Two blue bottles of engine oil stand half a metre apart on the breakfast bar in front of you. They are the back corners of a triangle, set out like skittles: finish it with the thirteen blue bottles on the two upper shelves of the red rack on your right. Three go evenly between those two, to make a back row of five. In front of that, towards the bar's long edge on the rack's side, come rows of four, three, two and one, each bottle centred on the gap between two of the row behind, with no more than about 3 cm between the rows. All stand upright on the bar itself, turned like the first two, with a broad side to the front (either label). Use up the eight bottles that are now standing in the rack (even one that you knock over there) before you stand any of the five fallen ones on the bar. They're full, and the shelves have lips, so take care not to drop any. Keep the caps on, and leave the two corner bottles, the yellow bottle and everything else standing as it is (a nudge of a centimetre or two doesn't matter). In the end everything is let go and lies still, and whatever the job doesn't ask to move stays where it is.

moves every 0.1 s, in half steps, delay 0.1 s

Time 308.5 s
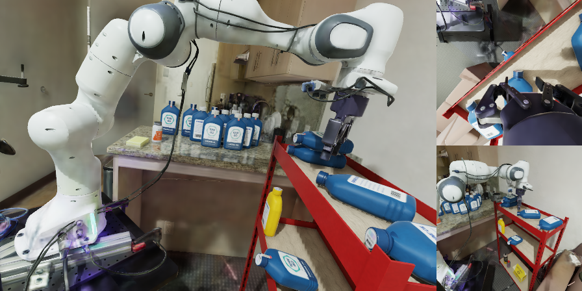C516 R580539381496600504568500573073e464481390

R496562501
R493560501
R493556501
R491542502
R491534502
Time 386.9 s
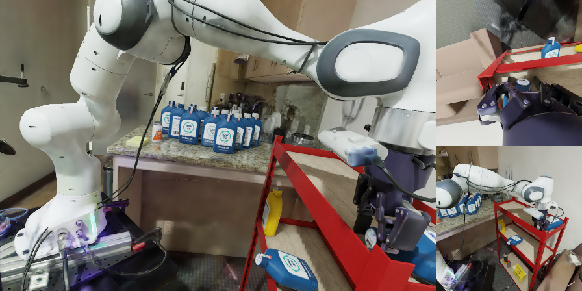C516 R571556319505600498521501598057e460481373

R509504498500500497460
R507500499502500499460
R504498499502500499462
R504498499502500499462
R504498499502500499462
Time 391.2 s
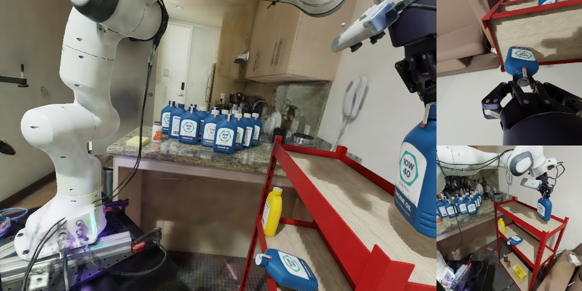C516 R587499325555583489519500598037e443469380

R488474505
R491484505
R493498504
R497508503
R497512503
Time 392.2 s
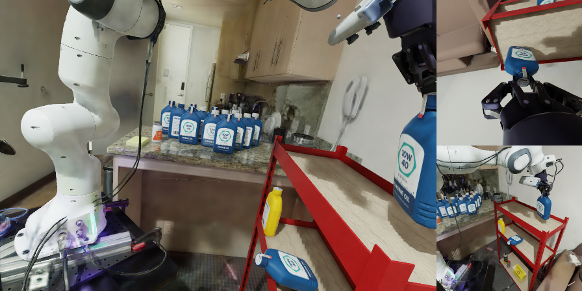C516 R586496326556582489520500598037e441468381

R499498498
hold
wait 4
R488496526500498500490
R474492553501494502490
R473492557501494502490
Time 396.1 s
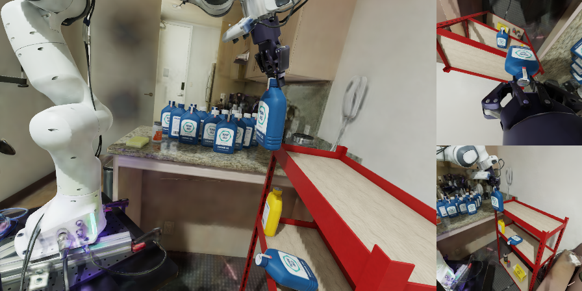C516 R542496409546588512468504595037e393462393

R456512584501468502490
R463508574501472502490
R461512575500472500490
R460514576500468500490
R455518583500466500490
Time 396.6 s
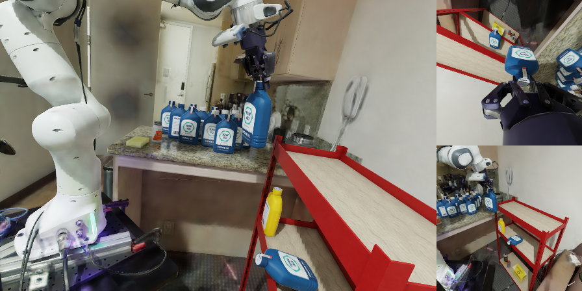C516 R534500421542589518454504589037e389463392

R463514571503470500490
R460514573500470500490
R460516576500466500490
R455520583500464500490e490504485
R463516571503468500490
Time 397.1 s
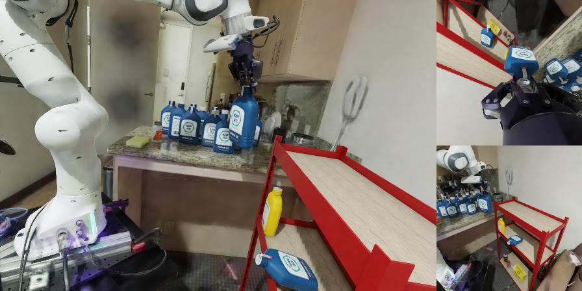C516 R527505433538590523441505580037e386464390

R463516574503468500490
R463514574502466499490
R461516580502464499490
R467510570502468499490
R465512574502468499490
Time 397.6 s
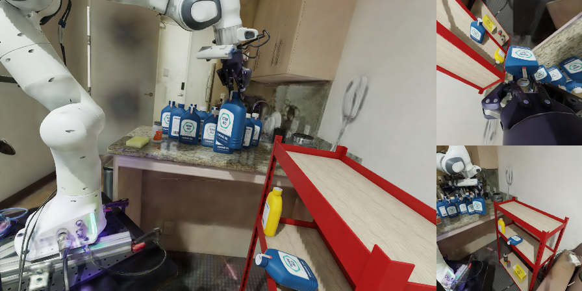C516 R517511446531591528426505567037e385464387

R467512578502466499490
R462514585502464499490
R470510576503470497490
R469510578503468497490
R470512583503466497490
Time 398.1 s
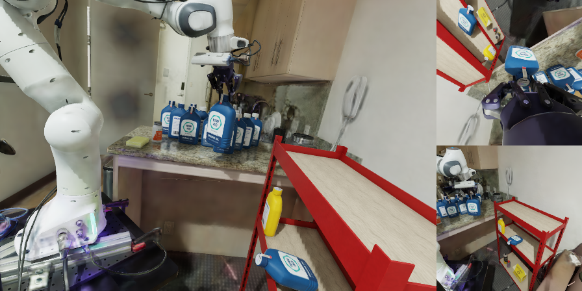C516 R510515457525592531416505554037e385464386

R470514591503464497490
R479510581503470497490
R480512585502468499490
R478512589502466499490
R475514597502464499490
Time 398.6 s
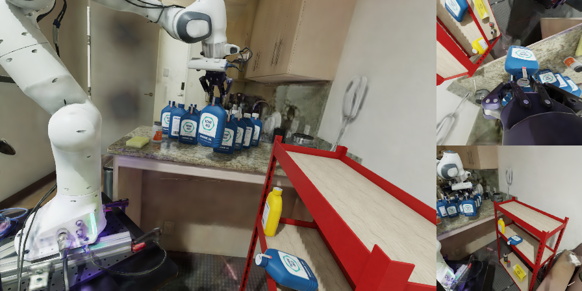C516 R502520469519592533408506538037e386464385

R484508587503470497490
R482506591503468497490
R482504594503466500490
R477506603503462500490
R487500593503468500490
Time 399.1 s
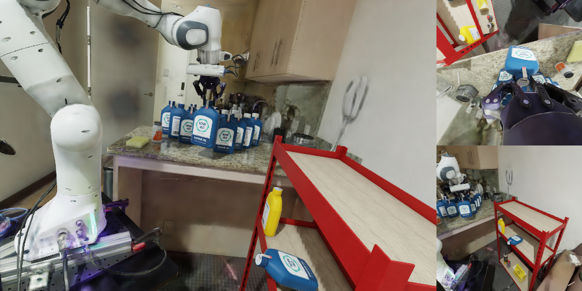C516 R494525481513593533402507521037e390463386

R486500598503468500490
R486500601503466500490
R480502609503462500490
R488498591504470502490
R493502597504472502490
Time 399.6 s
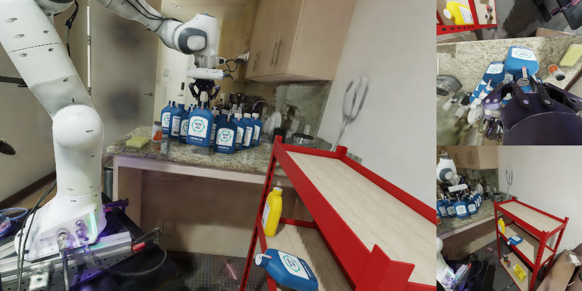C516 R488528494508594533400507502037e396462390

R497504602504472502490
R500504599504474502490
R510512602504478502490
R522516597506484500490
R530516588506488500490
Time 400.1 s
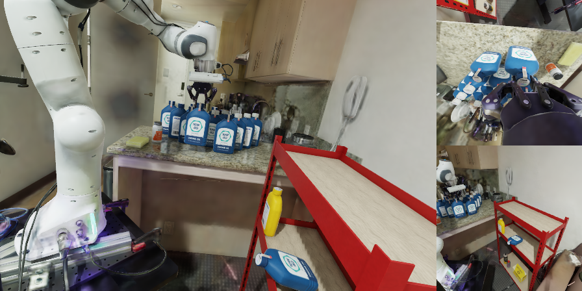C516 R484532507503594533401507489037e403461395

R530522569504492499490
R527522553503492500490
R522520542503494500490
R520516536503494500490
R519506531504494499490
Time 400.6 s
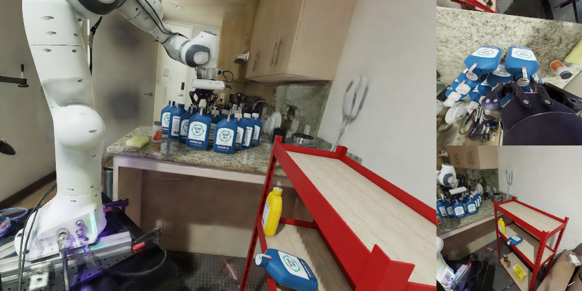C516 R486538514502594533401506487037e409461401

R516504528504494499490
R515504524504494499490
R514506522504496499490
R512510521
R510508521
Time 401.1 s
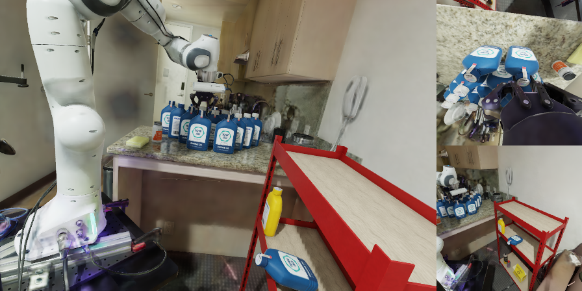C516 R487541515502594533401506487037e411461402

R508508519
R509508516
R509508516
R509508516
R509508516
R507508515
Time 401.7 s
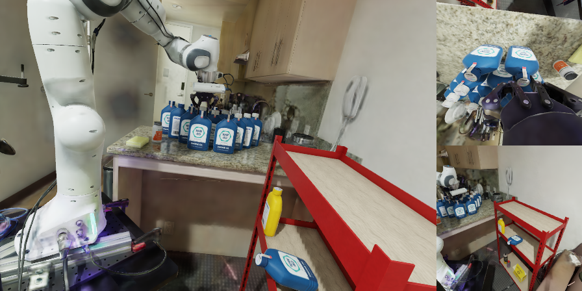C516 R487541516502594534401507487037e411461402

R506508510
R506506508
R504506505
R504506502
R503506500
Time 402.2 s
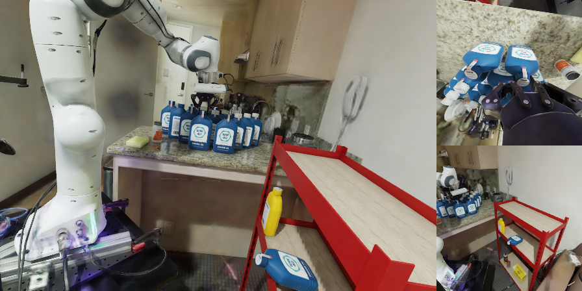C516 R488541518502594535401508486037e412461403

R500506500
R499506498
R497508497
R497508497
R497506497
R497506497498500501537
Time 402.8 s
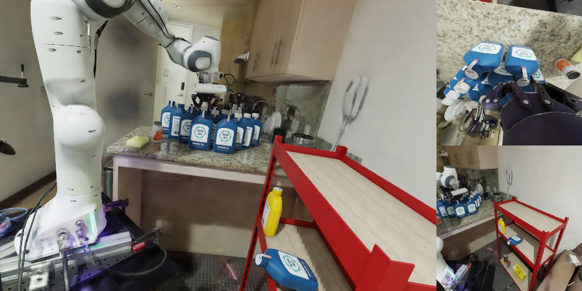C516 R488541518502593536401508486037e413461403

R497504497498500501537
R497502497498500501537
R499496496497500500530
R497464487499500498521
R495434478499498498513
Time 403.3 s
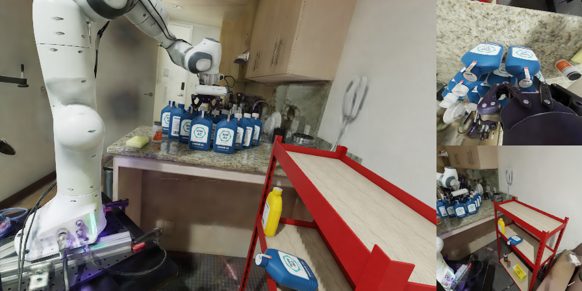C516 R489542518501594535401507486069e413461403

R501416452497504500500
R505408425497510500500
R513444407496518498500
R517484399494524500500
R517520399493530501500
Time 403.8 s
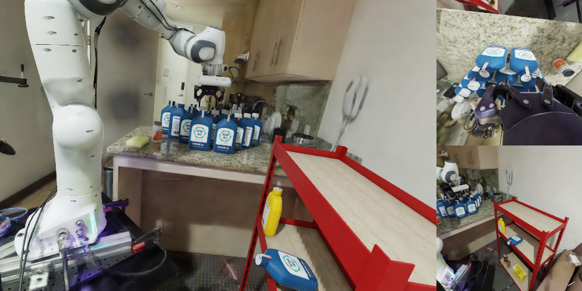C516 R494531510504594535401508490074e410461401

R505530420494526502500
R508536420494526500500
R512536419496528498500
R518540409495532497500
R512528422495526497500
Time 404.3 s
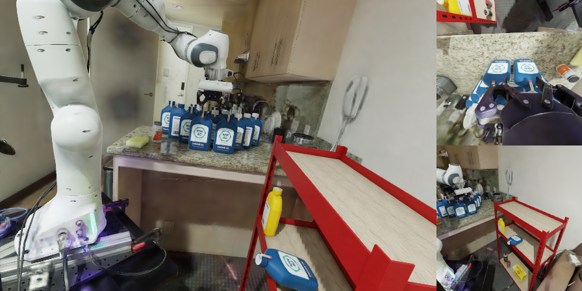C516 R499540498505595532400504504074e407461398

R514530420495528497500
R516532416495530497500
R522538408493532495500
R514528420495526494500
R514530420495528494500
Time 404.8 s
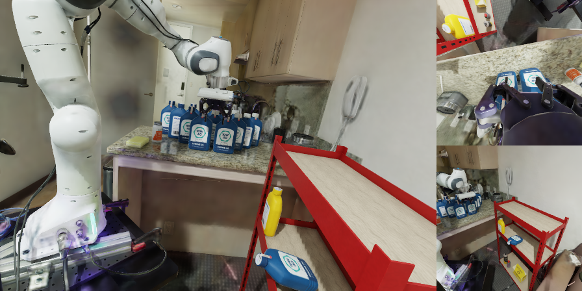C516 R504547486508595529402503518074e406461397

R514530417495530497500
R518536409495532497500
R514526423495526497500
R515530422493526495500
R515530419493528495500
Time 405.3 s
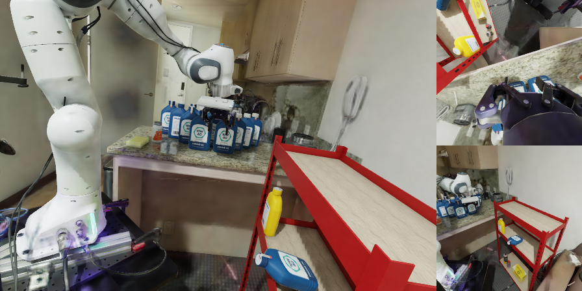C516 R509554476511596526405502531074e405461396

R519536414495532497500
R512528427495526497500
R513530426495526497500
R516532423495528497500
R520538415493532498500
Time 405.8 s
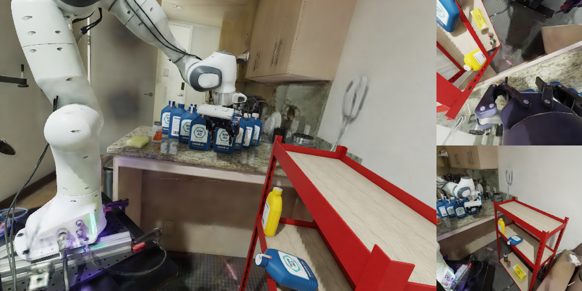C516 R514561464514596523410502544074e406461396

R514530430494526500500
R517534430494526500500
R522536429496528498500
R525542421494532500500
R517534433494526500500
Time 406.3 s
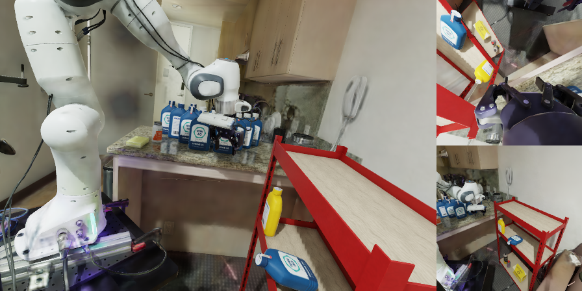C516 R519568452516597519418502557074e408460396

R518534432494526500500
R520536431496528498500
R524540422496530498500
R517532436496524498500
R517534433494524500500
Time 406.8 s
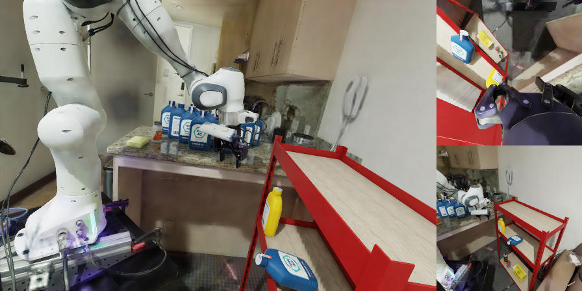C516 R525576438517597516429501570074e413461397

R518536432497526500500
R522540424497530500500
R515532437497524500500
R517532436496524498500
R520534434496524498500
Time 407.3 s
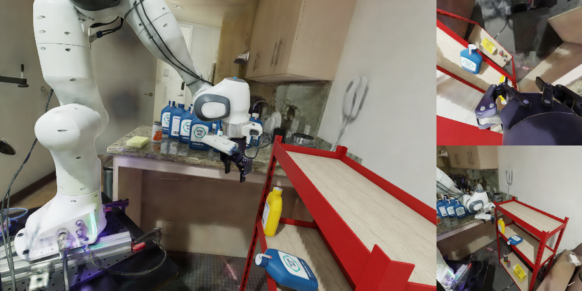C516 R530584427518598513439501579074e419461397

R522538424496528498500
R515530437497522500500
R517532436499522498500
R521532435499524498500
R526536428500526497500
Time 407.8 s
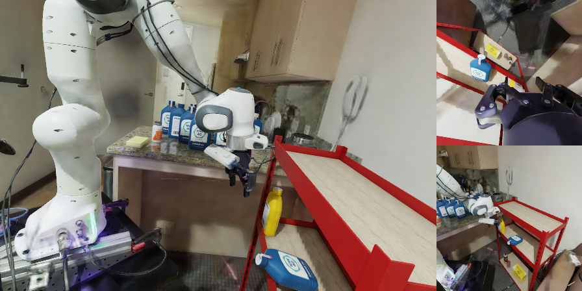C516 R534590416519598511449501586074e425462396

R520528444500522497500
R522528442500522497500
R526528441500524497500
R533532433502526496500
R527524448503522497500
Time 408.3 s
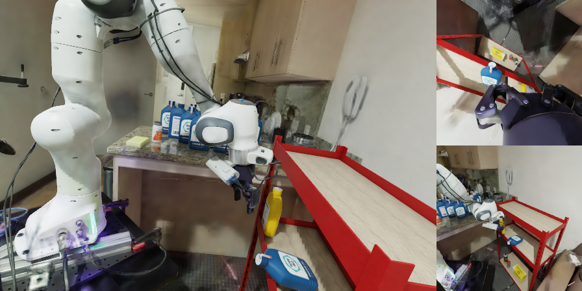C516 R538597403521597508460502591074e432464395

R530528446503522497500
R532530442502520496500
R534530435502520496500
R529524444502516496500
R527522451502514496500
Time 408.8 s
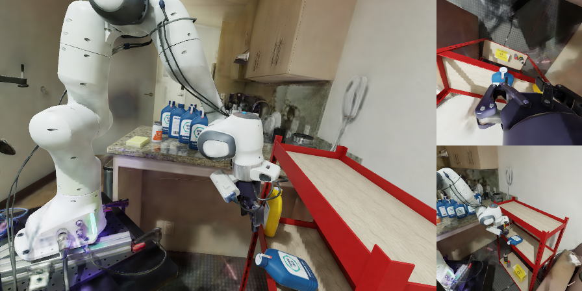C516 R542604391523597506473500596074e440467393

R526516460500512494500
R523512465500510494500
R520510470499508496500
R518506475500506497500e516508507
R514502480500506497500
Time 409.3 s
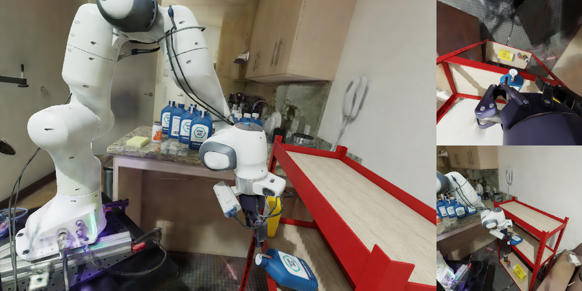C516 R546609382525597505481500598074e447470392

R514500483
R512498490499504496500
R514498491
R512498490499504496500
R510494494
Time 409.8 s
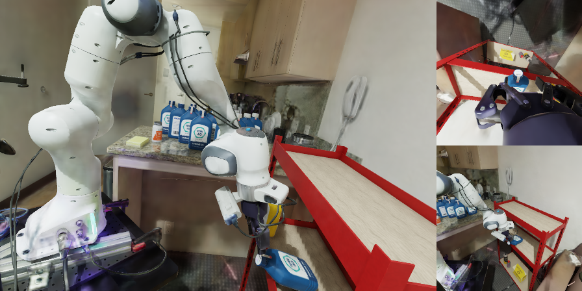C516 R547611379526596505484499599074e450471391

R507492496
R506490498
R506488500
R504486502
R503486500
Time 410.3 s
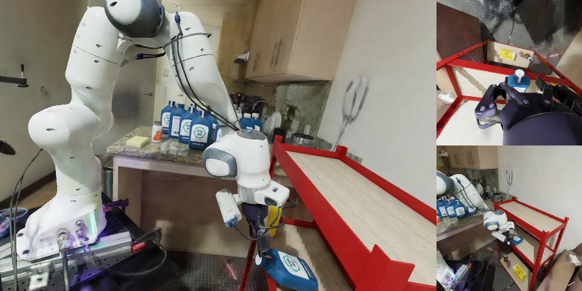C516 R548612378526596505485499599074e451472391

R501488502
R500490503
R500490506
R497492505
R497492503
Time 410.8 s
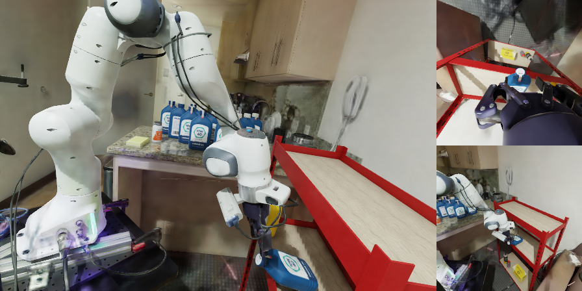C516 R549611378527596504485500599074e450471392

R496496501
R494498500
R493500501
R493502501
R491502502
R493502501
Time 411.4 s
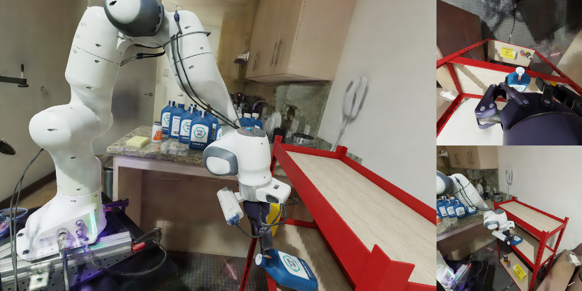C516 R549610378528596504485500599074e450471392

R496500501
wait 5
R507526505
R514550507502502499500
R514552507
R523564502
